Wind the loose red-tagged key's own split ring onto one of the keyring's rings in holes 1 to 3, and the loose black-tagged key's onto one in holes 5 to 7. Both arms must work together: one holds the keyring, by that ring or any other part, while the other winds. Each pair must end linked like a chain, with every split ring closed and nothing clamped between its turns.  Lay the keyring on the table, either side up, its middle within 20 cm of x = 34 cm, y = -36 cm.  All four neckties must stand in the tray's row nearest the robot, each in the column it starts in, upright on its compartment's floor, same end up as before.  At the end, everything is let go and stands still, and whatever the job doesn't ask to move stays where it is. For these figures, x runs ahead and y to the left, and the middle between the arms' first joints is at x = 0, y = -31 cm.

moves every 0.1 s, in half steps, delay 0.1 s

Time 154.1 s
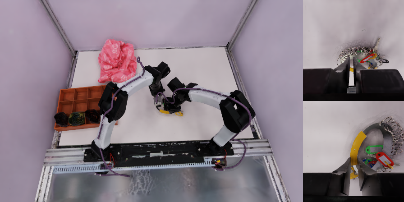C562 R522729353452587492486501599017 L507724377510597521594484530008

R498496499 L497502497
L497502497
L497502497
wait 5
L498504499496502493500
L496508499496502487500
L496512501494504481500
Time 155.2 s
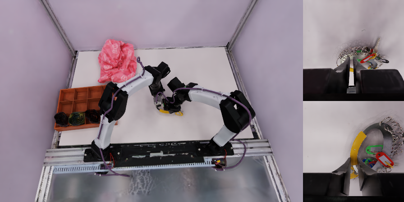C562 R522729354452587492486501599017 L507725377510598520594485530008

L499508504496506474500
L505492515499506469500
L509486516502508466500
L510480518504508465500
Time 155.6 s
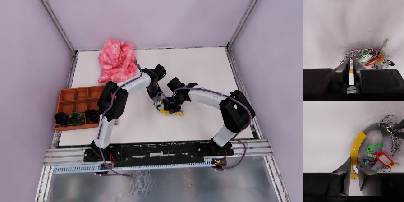C562 R523729353452588491487503599017 L506730375517598513593480531008

R497500503 L510478518506510465500
R497498505 L510474518508508470500
R497498503 L512472517510508478500
R497500503 L512470517512506484500
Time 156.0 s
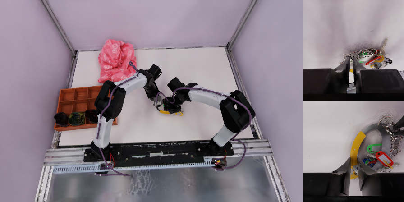C562 R523729353452588491487503599017 L506731375527596510591471531008

R497500503 L510470518510506486500
L507472515511504488500
R499500502 L507472515509504489500
L506472513509502489500
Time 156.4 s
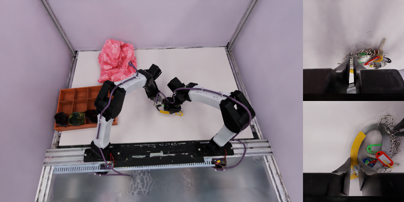C562 R522729353452587491487503599017 L506731376529595512591469529008

L505474509506502492500
L506482505505502494500
L502494499
L501504498
